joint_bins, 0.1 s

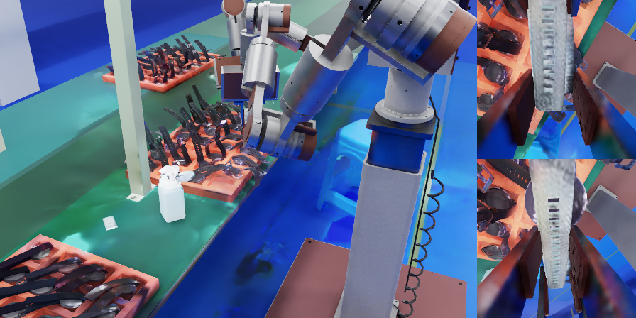R joints 144 -110 -96 -59 12 123 89, 434 -28 163, -23 23 -95, -88 -46 10, 20. L joints -118 -108 152 -97 -18 116 -11, 403 22 159, 6 -12 -99, -88 -47 0, 26. Camera -66 1113 701, 36 -79 -49, -91 -42 0

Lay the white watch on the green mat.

128 129 126 128 131 128 129 31 128 128 128 128 128 128 128 32
